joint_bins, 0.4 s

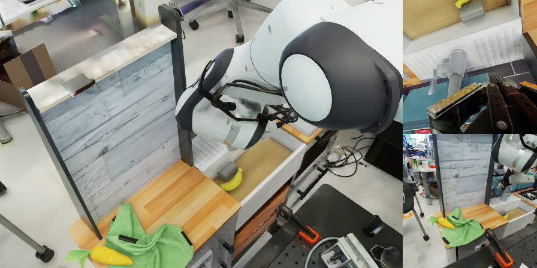R joints -10 48 -1 -109 47 183 -41, 655 -206 142, 40 -13 -91, 28 96 -2, 0. Camera 182 290 910, 48 -43 -76, -67 -74 0

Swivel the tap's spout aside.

129 128 128 128 128 128 128 0
